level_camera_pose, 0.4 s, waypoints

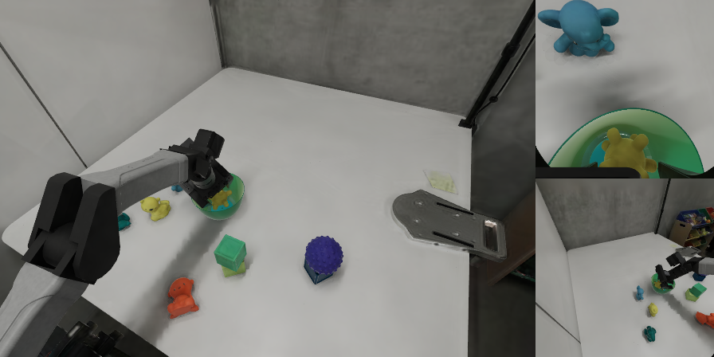R -164 609 526, -13 83 54, 70 -31 64, 67. Camera 668, -2 72 69, 100 3 0
R459652381487583554570469564067

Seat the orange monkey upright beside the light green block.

R459628365497590543574473561074
